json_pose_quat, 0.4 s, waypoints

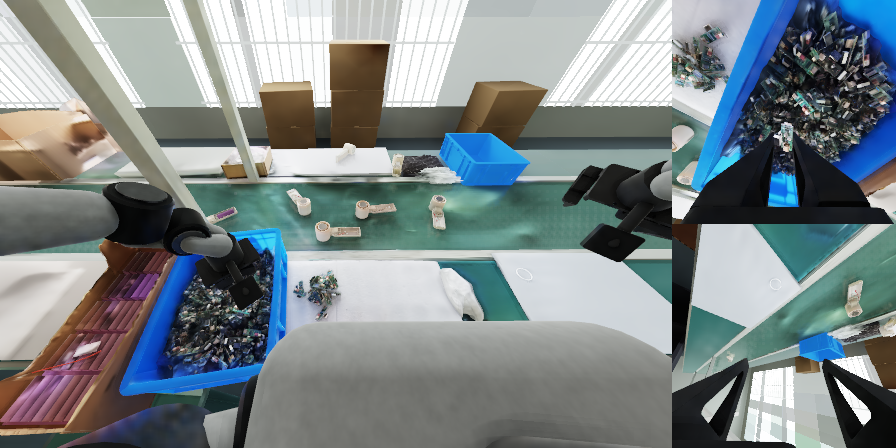R 337 -429 298, 42 -41 -81, 71 71 0, 89. L 282 269 139, -2 2 -100, -64 77 3, 21. Base. Camera 64 61 553, 69 0 -72, 0 -100 0
{"right": {"position": [0.337, -0.429, 0.298], "rotation": [0.284, 0.364, 0.880, -0.115], "gripper": 0.089}, "left": {"position": [0.282, 0.269, 0.139], "rotation": [0.007, 0.341, -0.940, -0.014], "gripper": 0.021}, "base": [0.000, 0.000, 0.000]}

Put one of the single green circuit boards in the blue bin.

{"left": {"position": [0.285, 0.273, 0.117], "rotation": [0.004, 0.330, -0.944, -0.008], "gripper": 0.016}}
